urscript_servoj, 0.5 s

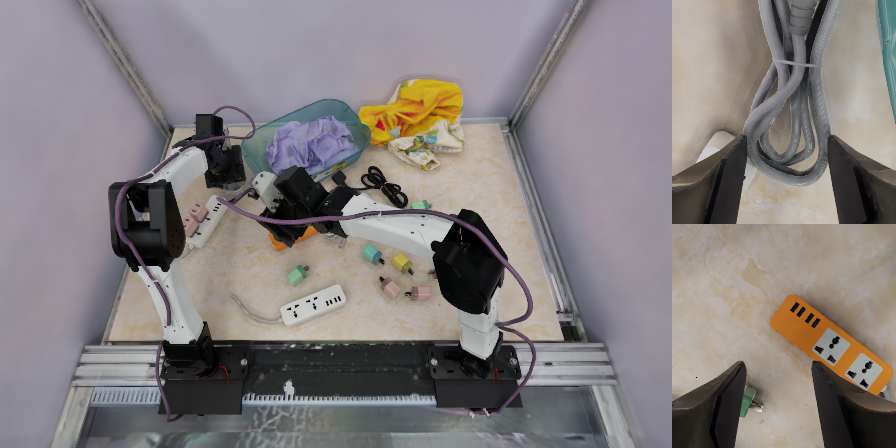R joints 55 112 89 -21 -7 -7, 286 130 139, 31 67 -68, 91 -42 -1, 51. L joints -1 118 90 -31 -5 -11, 484 306 61, 51 8 -86, 19 -98 2, 57. Camera -112 -22 857, 49 3 -87, 0 -100 -3
servoj([0.9612, 1.9479, 1.5586, -0.3614, -0.1231, -0.1225]) # right
rq_move(106) # right
servoj([-0.0136, 2.0681, 1.5661, -0.5334, -0.0854, -0.1865]) # left
rq_move(88) # left

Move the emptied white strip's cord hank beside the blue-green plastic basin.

rq_move(105) # right
servoj([0.0206, 2.2324, 1.6945, -0.5724, -0.1090, -0.2061]) # left
rq_move(207) # left
